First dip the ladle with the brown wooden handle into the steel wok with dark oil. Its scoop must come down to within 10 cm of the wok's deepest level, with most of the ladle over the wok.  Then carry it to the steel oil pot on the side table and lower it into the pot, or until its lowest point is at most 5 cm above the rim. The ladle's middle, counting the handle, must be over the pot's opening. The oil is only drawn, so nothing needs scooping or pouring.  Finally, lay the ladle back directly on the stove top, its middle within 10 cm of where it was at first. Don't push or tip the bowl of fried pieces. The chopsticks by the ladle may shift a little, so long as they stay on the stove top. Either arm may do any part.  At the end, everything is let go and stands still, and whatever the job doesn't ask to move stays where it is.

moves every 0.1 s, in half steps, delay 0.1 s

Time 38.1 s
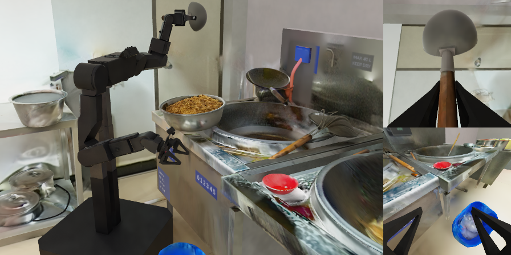C520 R495668621588537471468502405099e381679649 L487541897511502599500600498029e440600848

L538482452506526493490
L535484449506524493490
L537486444504526492490
L535484445504526494490
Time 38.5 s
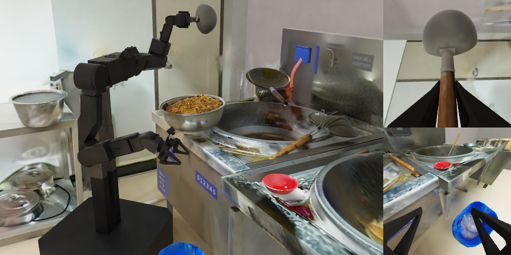C520 R495668621588537471468502405099e381679649 L498544890529503596498600497029e439600848

L533484445504526492490
L534486441501528491490
L532486442504524492490
L529484440502524493490
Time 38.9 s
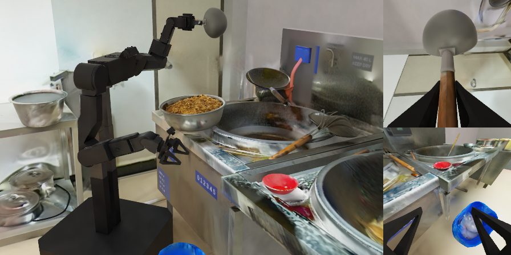C520 R495668621588537471468502405099e381679649 L508548880547506588495600496029e439601848

L530486436500526494490
L532486437502526493490
L532490435500526494490
L531492433496526495490
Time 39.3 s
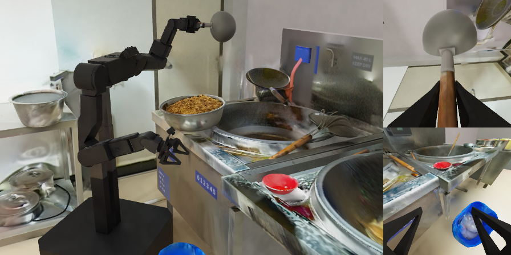C520 R495668621588537471468502405099e381679649 L516551870561509579493600494029e439600848

L531492433499524496490e497482503
L529492434499522496490e497480503
L529492428497524499490
L527484428496526495490
